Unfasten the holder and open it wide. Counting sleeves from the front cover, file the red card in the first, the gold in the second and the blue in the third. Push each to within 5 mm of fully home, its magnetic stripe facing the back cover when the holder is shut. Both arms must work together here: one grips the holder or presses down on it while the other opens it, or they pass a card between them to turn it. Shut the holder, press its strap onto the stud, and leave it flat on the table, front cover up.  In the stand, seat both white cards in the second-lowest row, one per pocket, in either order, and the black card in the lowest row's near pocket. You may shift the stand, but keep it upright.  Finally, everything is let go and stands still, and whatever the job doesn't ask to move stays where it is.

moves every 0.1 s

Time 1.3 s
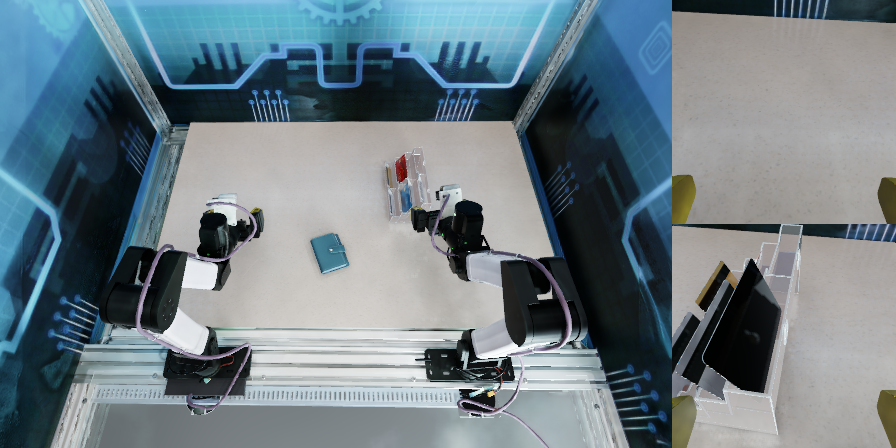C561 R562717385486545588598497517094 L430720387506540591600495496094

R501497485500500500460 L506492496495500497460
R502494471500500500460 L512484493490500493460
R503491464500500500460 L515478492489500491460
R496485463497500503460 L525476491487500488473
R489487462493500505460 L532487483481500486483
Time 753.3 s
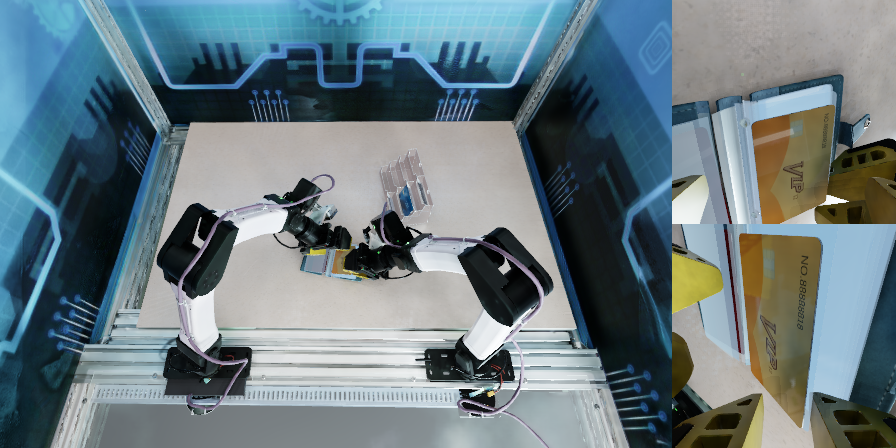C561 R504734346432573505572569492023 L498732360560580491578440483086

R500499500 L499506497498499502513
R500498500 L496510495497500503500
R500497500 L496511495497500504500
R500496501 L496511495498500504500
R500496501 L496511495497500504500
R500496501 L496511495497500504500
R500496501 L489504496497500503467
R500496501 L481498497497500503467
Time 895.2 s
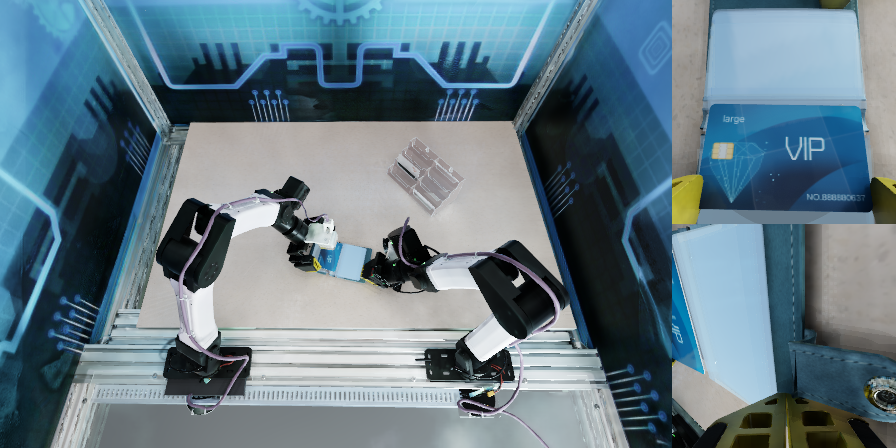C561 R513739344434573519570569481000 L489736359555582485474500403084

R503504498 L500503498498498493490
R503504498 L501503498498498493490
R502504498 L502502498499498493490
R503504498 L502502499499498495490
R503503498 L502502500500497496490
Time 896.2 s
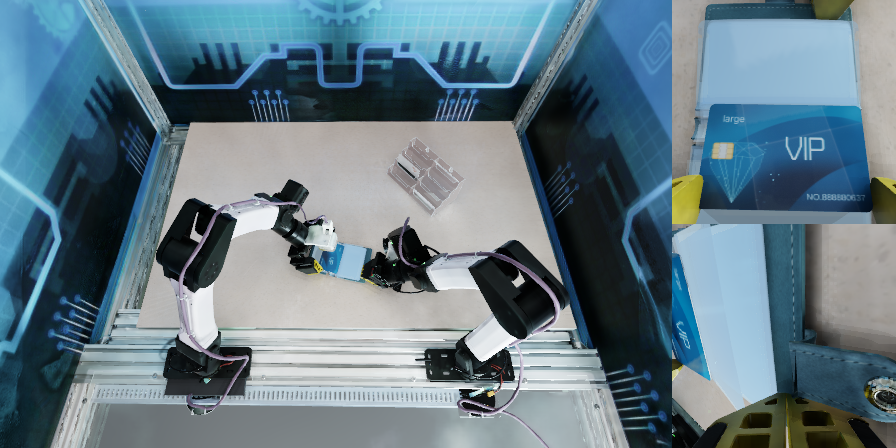C561 R513739344434573519570569481000 L490736358559579484475500403084

R502504498 L501501501500498498490
R503504498 L501501501500498498490
R503504498 L501501501500498498490
R503503498 L501501501500498498490
R502503498
R502504498
R503504498
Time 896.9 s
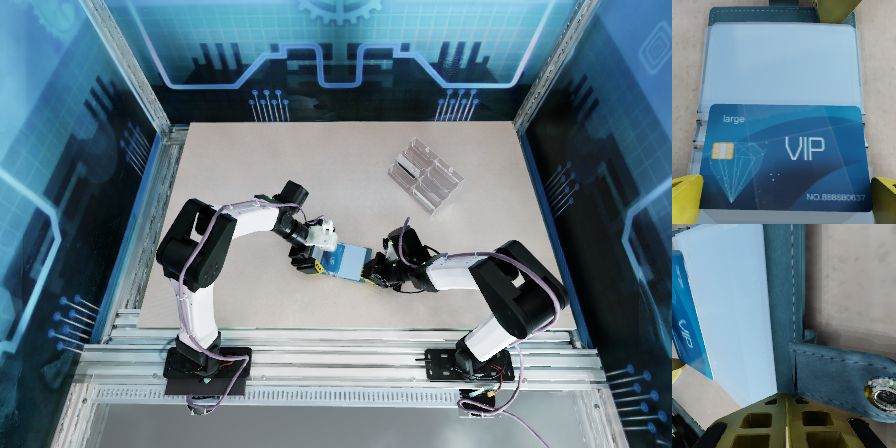C561 R513739344434573519570569481000 L491737358561578485476500403084

R503504498
R503504498
R503503498 L499500501
R503503498 L500500502
R503504498
R502504498
R503503498 L501500501
R503504498 L502500501
R503504498 L503500501
R502504498 L503501501
R502503498 L504501501
R503504498 L505501501
R503504498 L505501501
R503503498 L504501501
R503504498 L504501501
R503504498 L504501501
R503504498 L504501501
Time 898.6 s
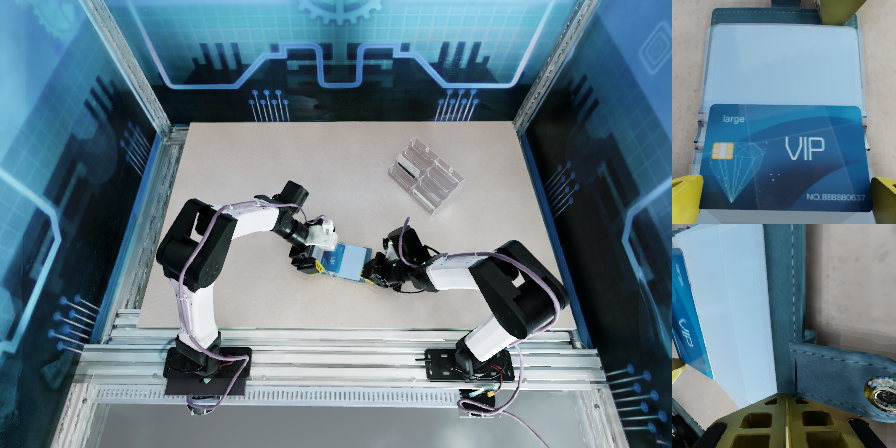C561 R513739344434573519570569481000 L491737358561578485477500403084

R502503498 L504501501
R503504498 L503501501
R503504498
R503503498
R502503498
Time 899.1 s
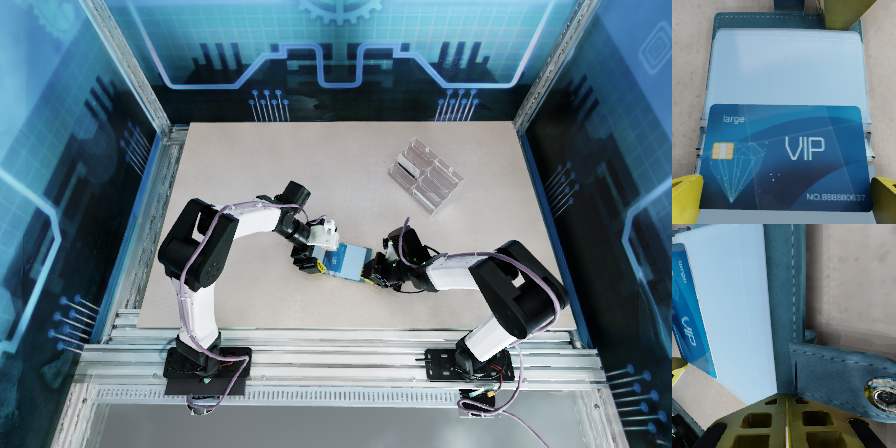C561 R513739344434573519570569481000 L492737358561578485477500403084

R502504498
R503503498
R503503498
R503504498
R503504498 L500500499
R503504498 L501500499
R502503498 L502500499
R502504498 L504500498
R502504498 L504500498
R503504498 L505500498
R503503498 L505500498
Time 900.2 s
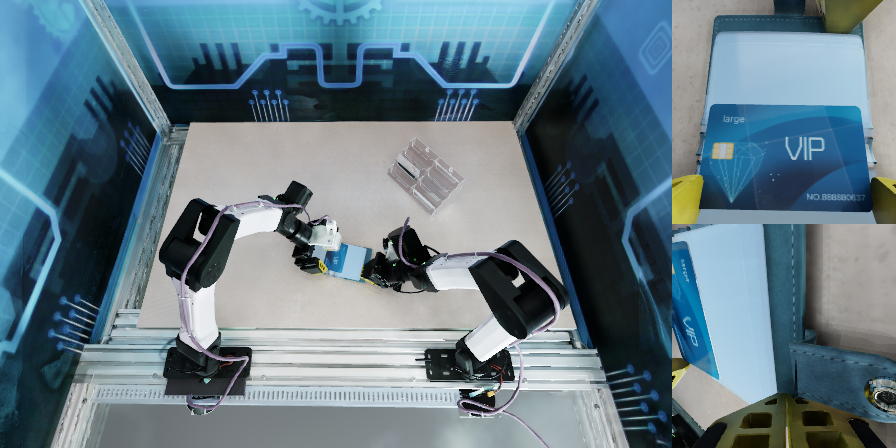C561 R513739344434573519570569481000 L493737358561578486477500403084

R503503498 L506500497
R503504498 L505500497
R503504498 L505500498
R502504498 L504500498
R502503498 L504500498
R502503498 L503500498
R503504498 L503500498
R503504498 L503500498
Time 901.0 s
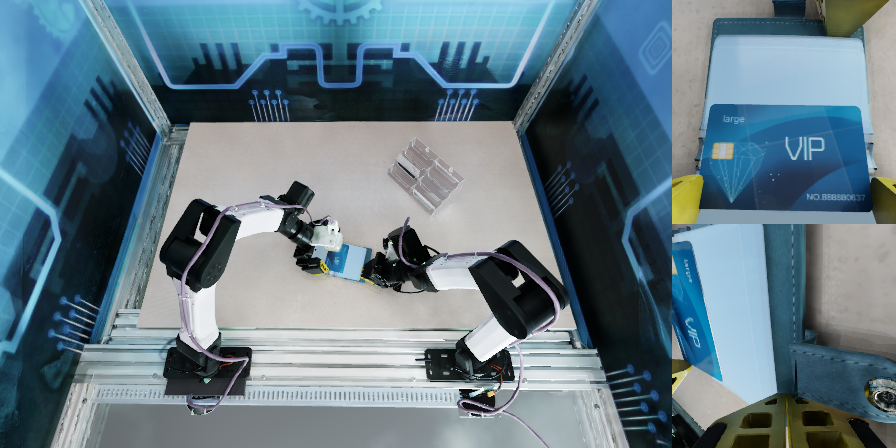C561 R513739344434573519570569481000 L494737358560579486477500403084

R503503498 L503500498
R502503498 L502500498
R502504498 L502500499
R503503498 L502500499
R503504498
R503504498 L502501498
R503504498 L503501498499500498490
R503504498 L503501498
R502503498 L504501498
R502503498 L505502497499500497490
R503504498 L506502497499500496490
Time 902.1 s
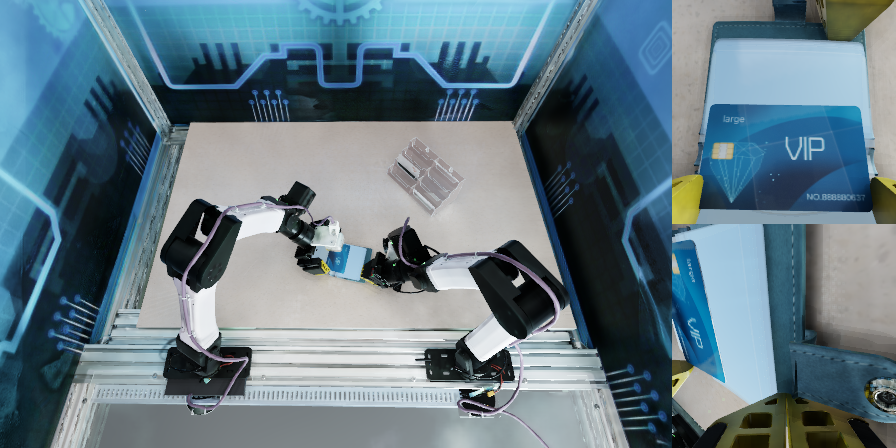C561 R513739344434573519570569481000 L495737358560578486477500403084

R503504498 L507502497499500496490
R503503498 L508502497499500496490
R503503498 L508502497499500496490
R503504498 L507502497499500496490
R503503498 L507502497499500496490
R502503498 L507502497499500496490
R502503498 L507502497499501496490
R502504498 L507502497499501496490
R503504498 L507501497499501496490
R503503498 L507502497499501496490
R503504498 L507502497499501496490
R503504498 L507502497499501496490
R503504498 L506501497499501497490
R502503498 L504500498500501498490
R502504498 L503499498500501500490
R503503498 L501498499
R503504498 L501498499
R503504498 L502498499
R502504498 L503498498
R503504498 L503498498
R503503498 L504498498
R503503498 L505499498
R502504498 L506499497
R502504498 L507499497
R503503498 L507499497
R503503498 L507499497
R503503498 L507499497
R502504498 L507499497
R502503498 L507499497
R502503498 L507499497
R503504498 L506499497
R503503498 L506499497
R503504498 L506499497
R503504498 L506499497
R503503498 L504498498500501501490
R503504498 L501497499501501502490
R503504498 L498496500
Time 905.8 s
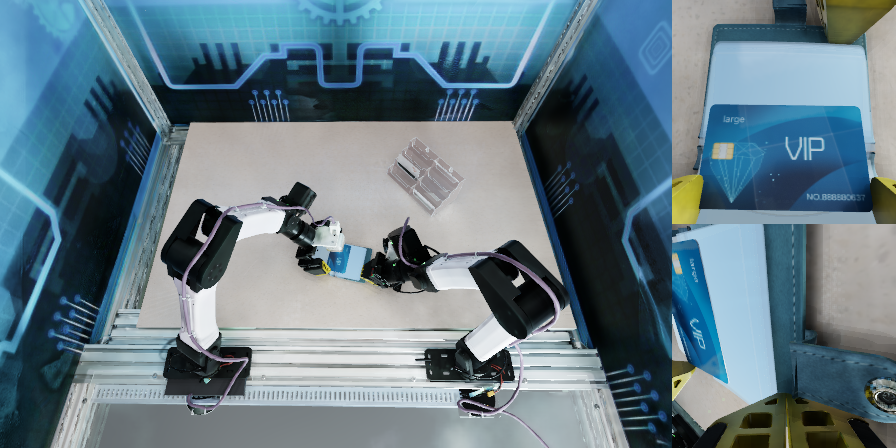C561 R513739344434573519570569481000 L495737358560578486477500403084

R503503498 L498497500
R502503498 L497497501
R502504497 L497497501
R502503498 L496497501
R503504498 L495497502
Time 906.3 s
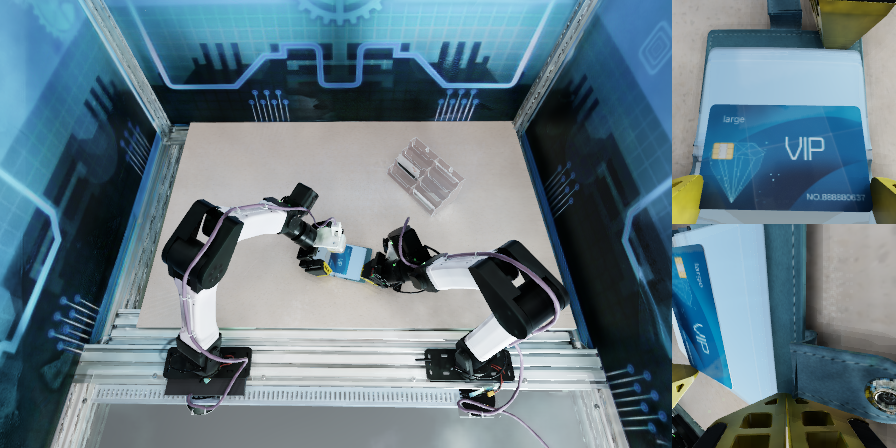C561 R513739344434573519570569481000 L496737357560578485476500403084

R503504498 L495497503
R503503498 L495497503
R503504498 L496496503
R503504498 L496497503
R503504498 L496497503
R503503498 L497497503
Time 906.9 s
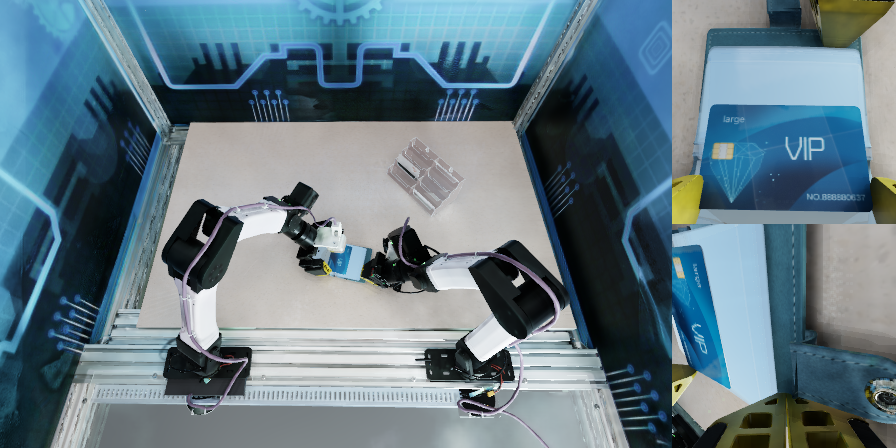C561 R513739344434573519570569481000 L496737357559579485476500403084

R503504498 L498498502
R502504498 L498498501
R502504498 L499498501
R503504498 L499498501
R503504498 L499498501
R503504498 L499498501
R502504498 L499498501
R502503498 L499498501
R503504498 L499498501
R503504498 L499498501
R503504498 L499498501
R502503498
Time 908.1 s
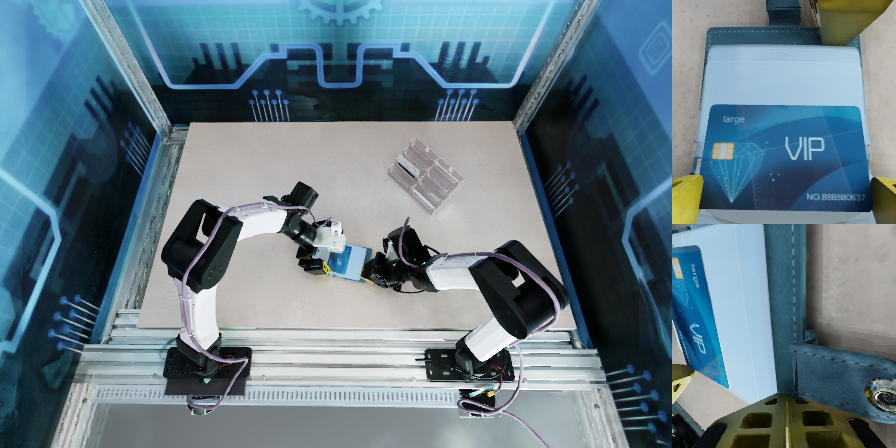C561 R513739344434573519570569481000 L496737357559579485476500403084

R503503498
R503503498
R503504498
R502504497
R502504497
R503504498 L503500500
R503503498 L505500499
R503503498 L507500498
R503504498 L509500498
R503504498 L507500499
R503503498 L507500499
R502503498 L507500499
R503504498 L507500499
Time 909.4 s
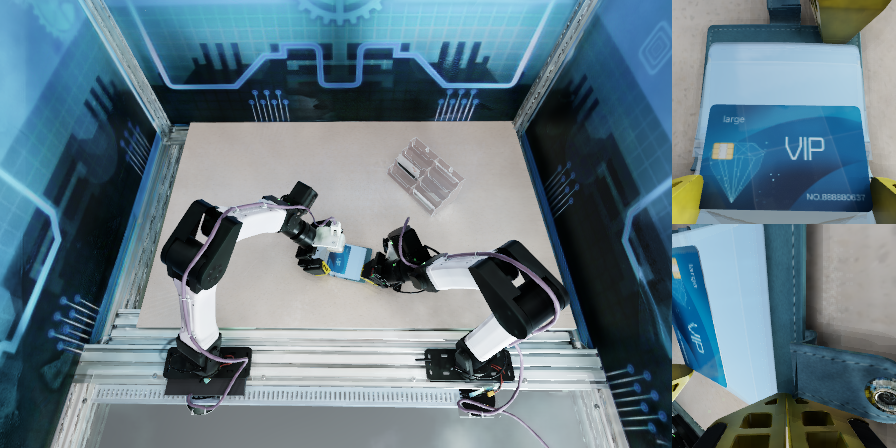C561 R513739344434573519570569481000 L495736357559580485476500403084

R503503498 L507500499
R503504498 L507500499
R502504498 L506500500
R502504497 L505500500
R503504498 L504500500
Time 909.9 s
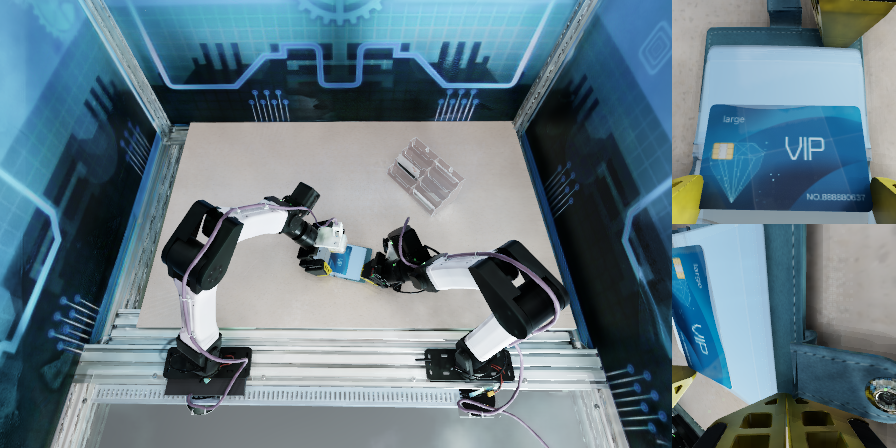C561 R513739344434573519570569481000 L496737357558580486476500403084

R503504498 L503500501
R503504498 L503500501
R502503498 L503500500
R503504498 L503500501
R503504498 L503500501
R503504498 L503500501
R503504498 L503500501
R503503498 L503500501
R502504498 L502501501499500497490
R502504497 L502502501499500495490
R502504497 L503502500499500495490
R503504497 L502504499498500496490
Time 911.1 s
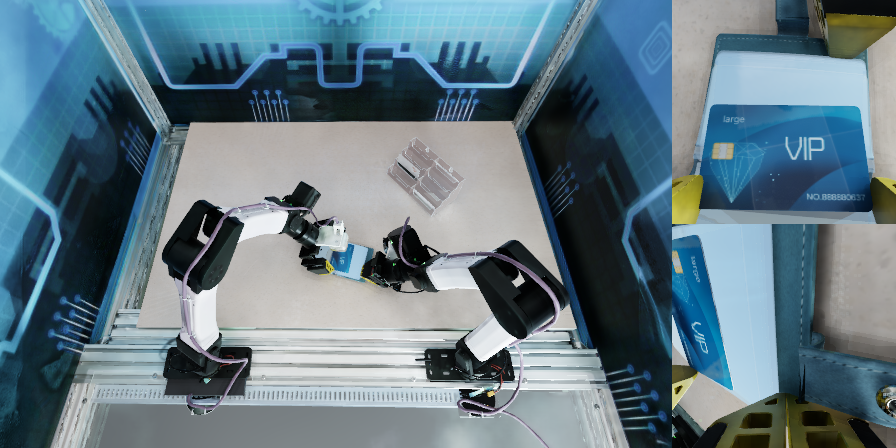C561 R513738344434572520570569481000 L498736358561578487477502403084

R504504497 L500505496498501497490
R504504497 L500506496498501497490
R503504496 L499506495498501497490
R503504496 L498505495498501498490
R503504496 L497505495
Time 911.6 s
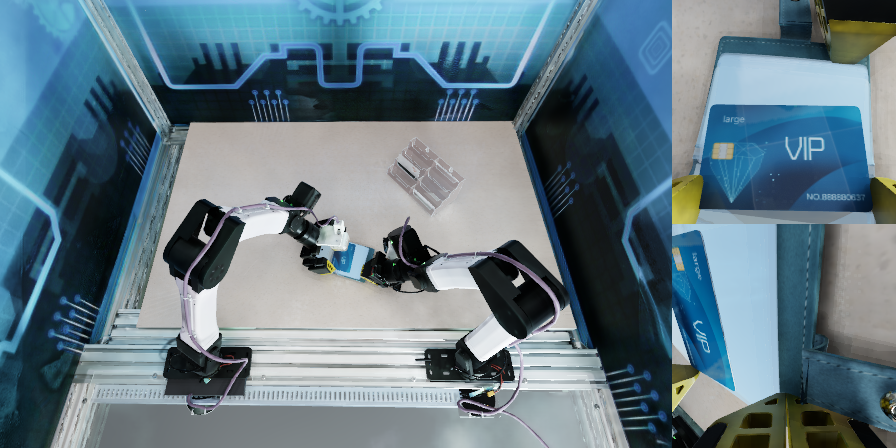C561 R513738344434572520570569481000 L498736358562577487477502403084

R503504496 L497505495
R503504496 L497505495
R503504496 L497505495
R503504496 L496505495
R503504496 L496504495
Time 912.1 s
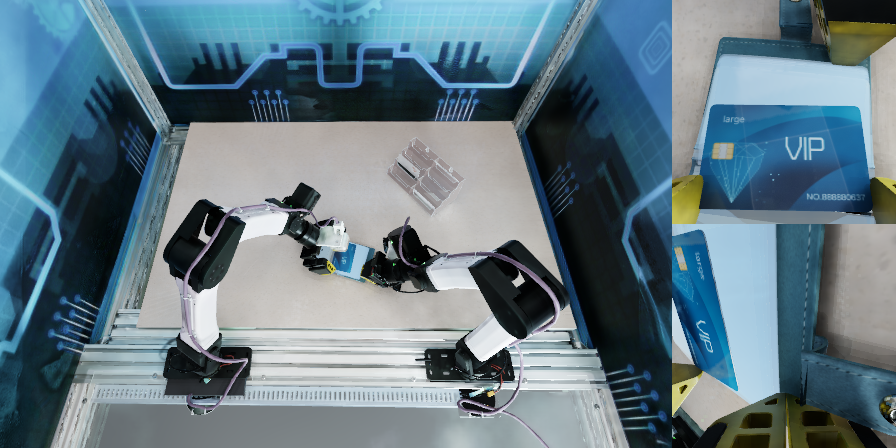C561 R513738344434572520570569481000 L499736358563576487477503403084

R503504496 L496504495
R503504496 L496503495
R503504496 L496503496
R503504496 L496503496
R503504496 L496503496
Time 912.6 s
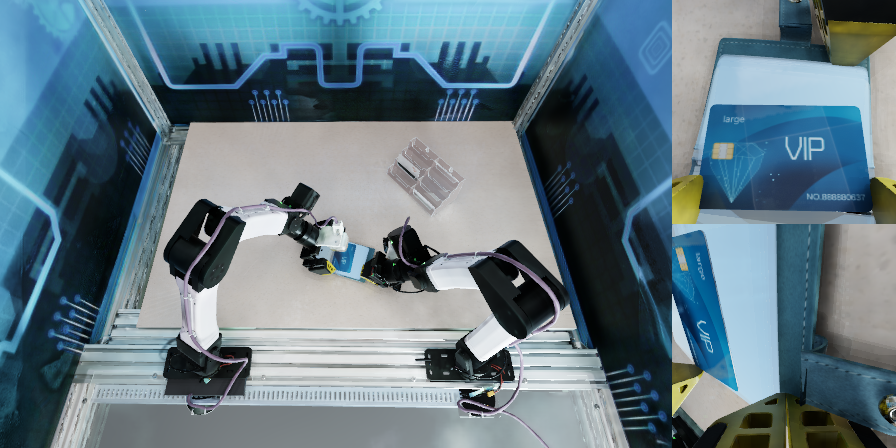C561 R513738344434572520570569481000 L499737358564575487477502403084

R502504496 L496503496
R502503497 L497503496
R502503497 L497503496
R502503497 L497502497
R502503497 L497502497
R502503497 L498502497
R502503497 L498502498
R502503497 L498502499
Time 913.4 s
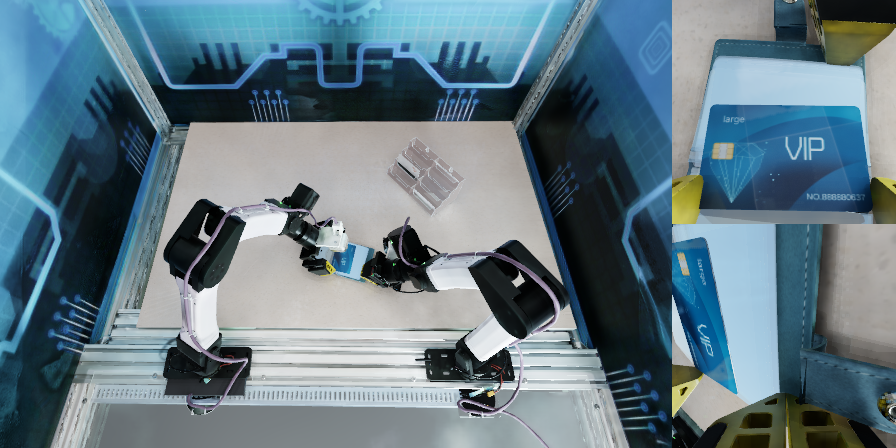C561 R513739344434572520570569481000 L499737357564575485476501403084

R502503497 L498502499
R502503498 L498502499
R502503498 L498502499
R502503498 L498502499
R502503497 L498502499
R502503498 L499501500
R502503498
R502503498
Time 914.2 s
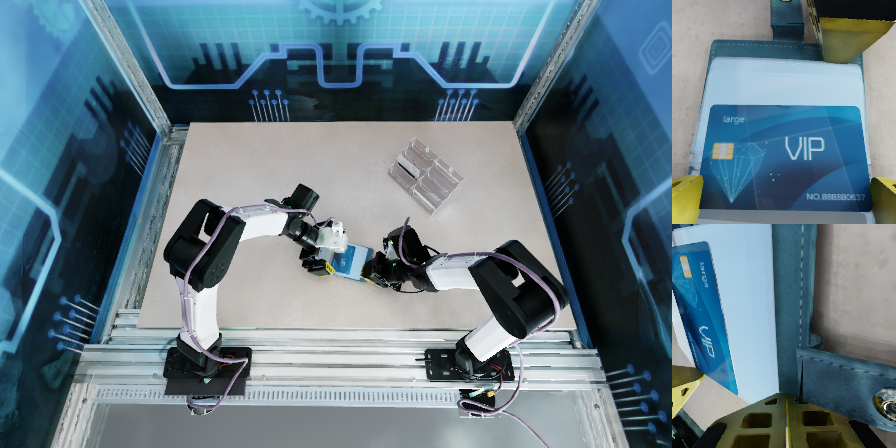C561 R513739344434572520570569481000 L498737357564576485476501403084

R502503497
R502503498
R502502498
R502503498 L500500502500499500514
R502502497 L500500502500499500510
R502502498 L500500502500499500508
R502503498 L500500504
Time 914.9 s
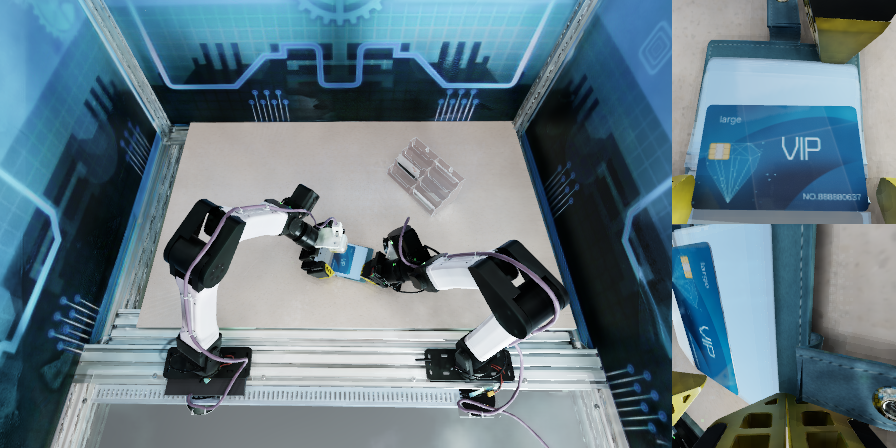C561 R513739344434572520570569481000 L498737356564575484476500403093

R502503498 L500500504
R502502497 L500500504
R502502498 L498495504
R502502498 L496491505
R502502498 L492486505
R501502497 L489481505
R501502497 L490481506
R502503498 L492482506
R502502498 L495484506
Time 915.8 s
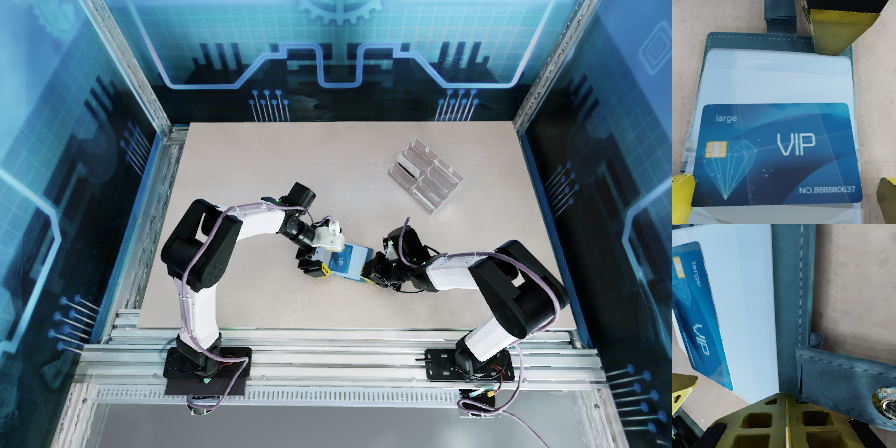C561 R513739344434572520570569481000 L496736356563576483476498403093

R502502498 L497485506
R502502498 L500486506503500499500
R502503498 L502488506504501498500
R502503498 L503492506504501498500
R502502498 L503497505503500499500
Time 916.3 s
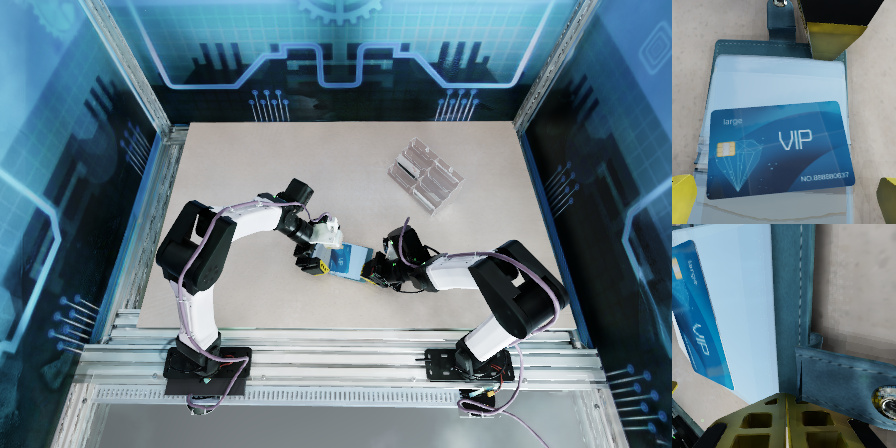C561 R513739344434572520570569481000 L495733357563576484476499403093

R502502498 L502499504
R502502498 L502500504
R502502498 L502500504
R502502498 L502500503
R502502498 L501500502
R502502498 L501500502
R502502498 L501500502
R502502498 L501500502
R502502498
R502502498
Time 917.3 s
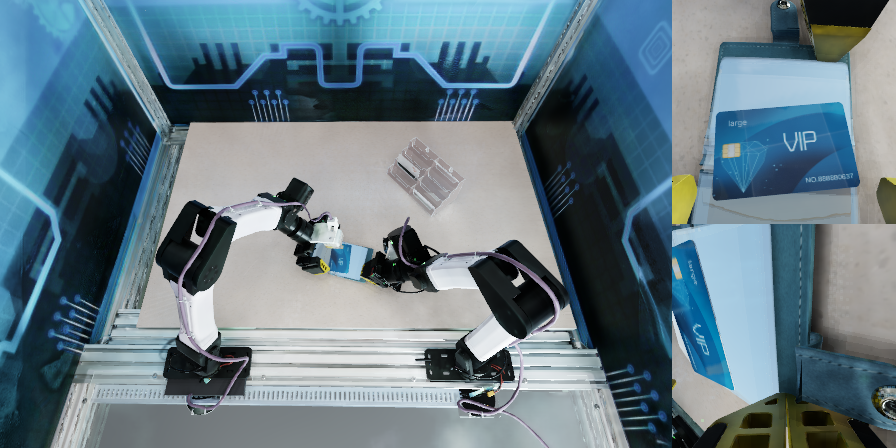C561 R513739344434572520570569481000 L495732357563576484476500403093

R502502498
R502502498
R502502498
R502502498 L499500500495494502460
R502502498 L498499500490488504460
R502502498 L498498501487482505460
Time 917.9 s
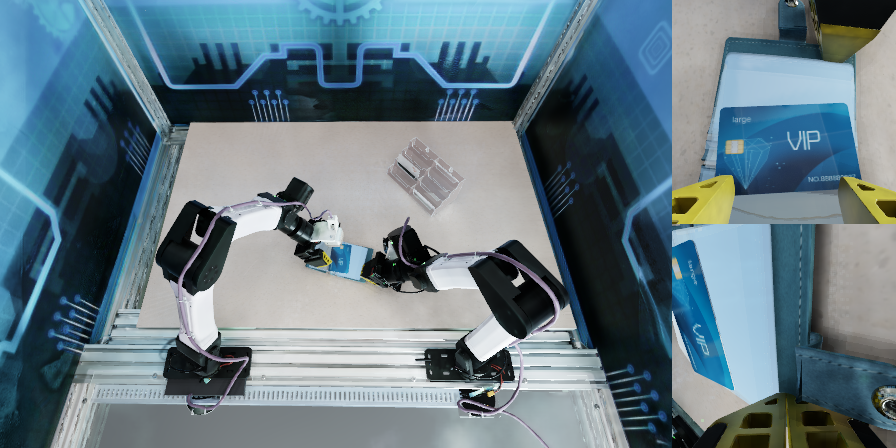C561 R513739344434572520570569481000 L495732358563576485482496402050

R502502498 L497498500484479506460
R502502498 L496498500483477507469
R502502499 L495498500482477507489
R502502498 L495499500482477507500
R502502498 L495499499481477507500
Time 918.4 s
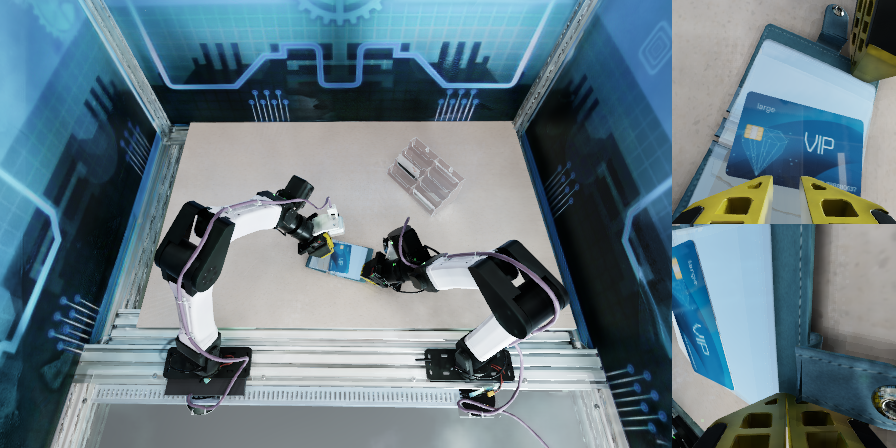C561 R513739344434572520570569481000 L495732360561578489508479403015

R502502498 L495501497480476508500
R502502498 L494501497480476508500
R502502499 L494502497480476508500
R502502499 L494503497480476508500
R502502498 L494504497480477509500
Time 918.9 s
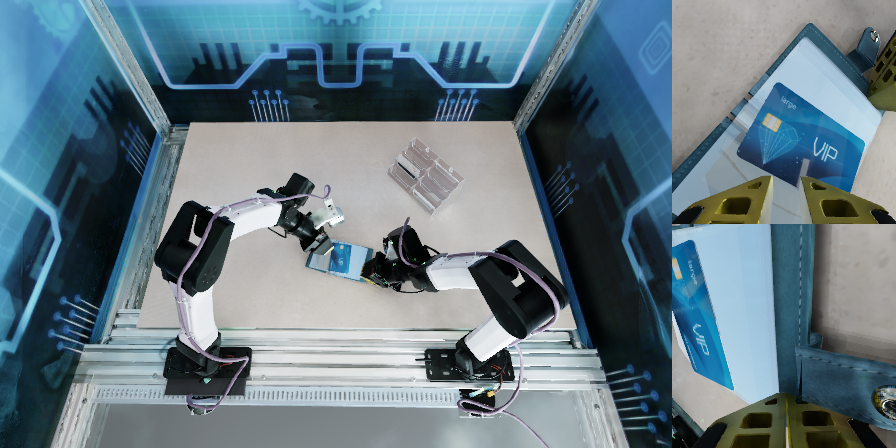C561 R513739344434572520570569481000 L494731362559580490536463415015

R502502498 L495505497479477509500
R502502498 L495507496479477509500
R502502498 L494510495478476509500
R502502498 L493514493477476510500
R502502498 L493516493477477510500
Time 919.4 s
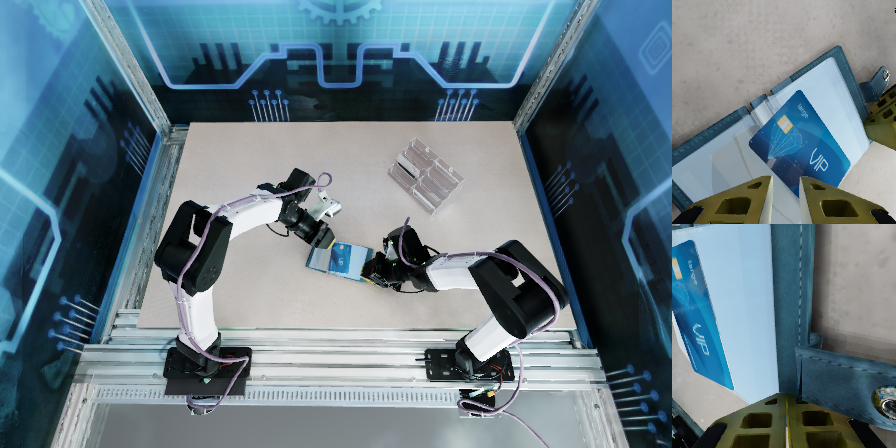C561 R513739344434572520570569481000 L493729363557582491559451436015

R502502498 L494517494477477510500
R502502498 L493519493476477511500
R502502498 L493520493475477511500
R502502498 L493520492476477511500
R502502498 L493519492481483509500
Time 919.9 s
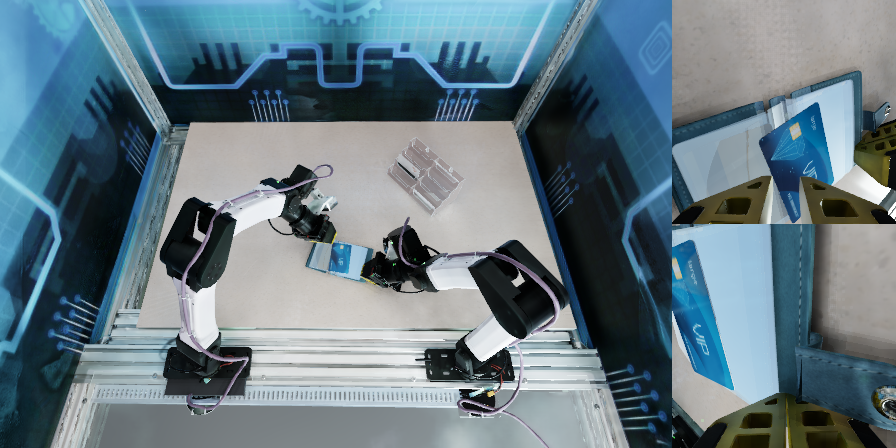C561 R513739344434572520570569481000 L493730365554583488576446464015

R502502499 L492518490485489508500
R502502499 L493517491489494506500
R502502498 L494517492491497506500
R502502498 L494517492492498505500
R502502498 L494517492493499505500
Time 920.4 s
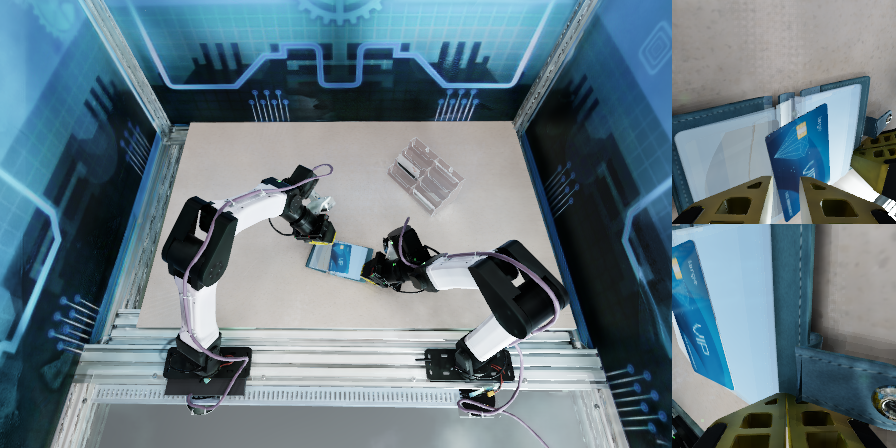C561 R513739344434572520570569481000 L493731364553584486580446473015

R502502498 L494515492494499504500
R502502498 L496509494496500503500
R502502498 L497504496
R502502498 L498502498
R502502498 L499501499
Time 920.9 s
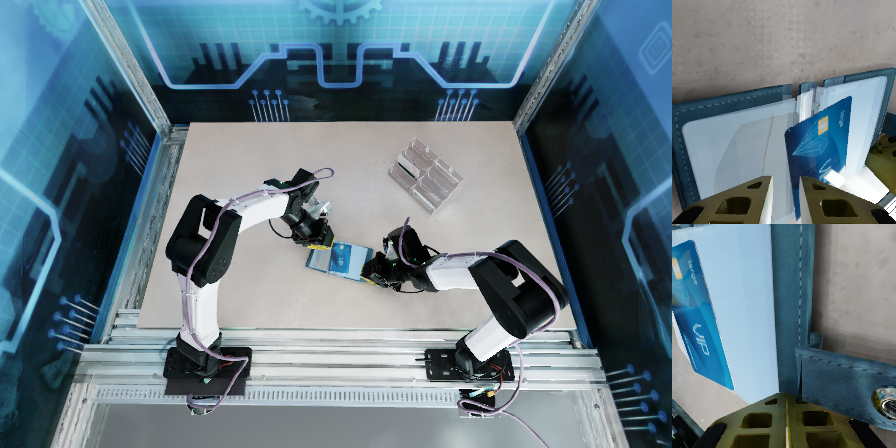C561 R513739344434572520570569481000 L491734362550585483582447476015

R502502498
R502502499
R502502498
R502502498 L502502498
R502502498 L503504497
R502502499 L504506496
R502502498 L506507494
R502502498 L505507494
R502502498 L504507494
R502502498 L505505496
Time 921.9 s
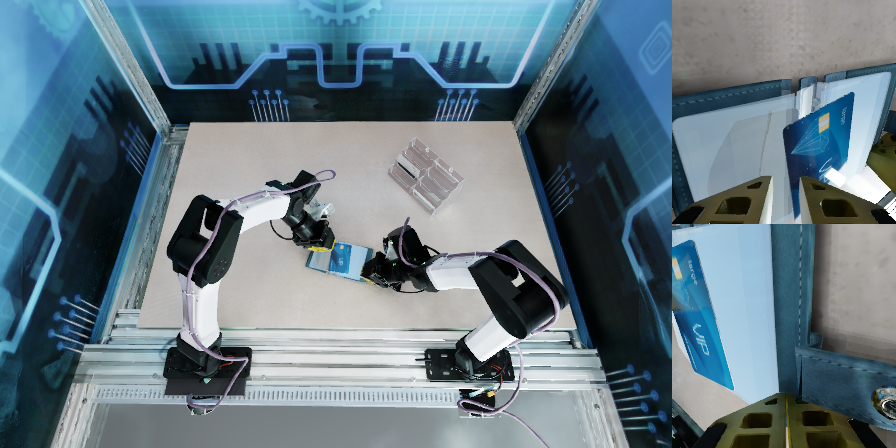C561 R513739344434572520570569481000 L492735361549585482582448477015

R502502498 L506505496
R502502498 L508505496
R502502499 L509505496
R502502498 L509505497
R502502498 L508504499
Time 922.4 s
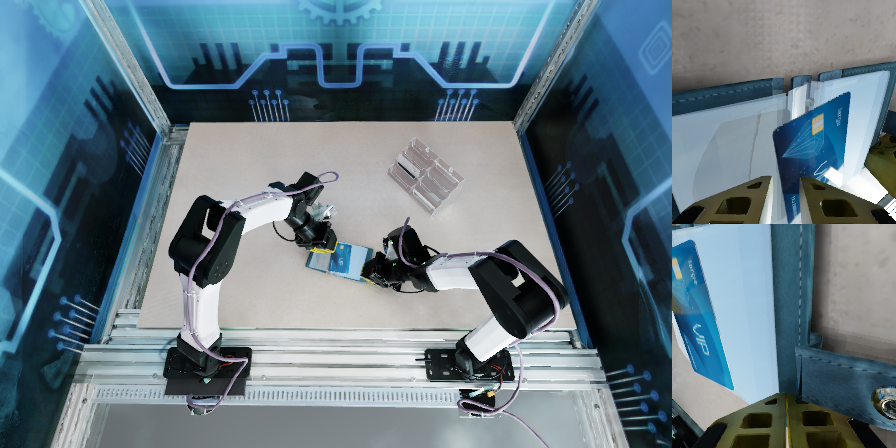C561 R513739344434572520570569481000 L493735360549585481582448477015

R502502498 L509503500
R502502498 L509502501
R502502498 L511501502
R502502498 L512500503503500498500
R502502499 L512499505503500498500
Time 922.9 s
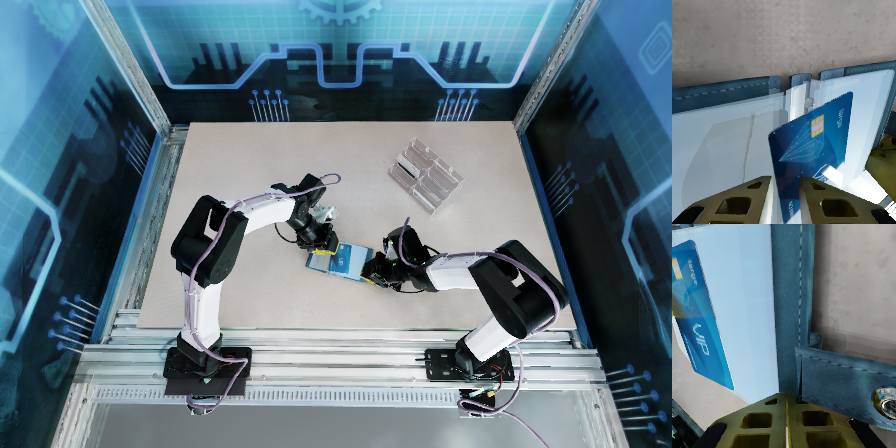C561 R513739344434572520570569481000 L494736359548585480583448478015

R502502498 L513499505503500498500
R502502498 L512499505503500498500
R502502498 L510499505503501498500
R502502498 L509499505503501498500
R502502498 L509499505504501498500
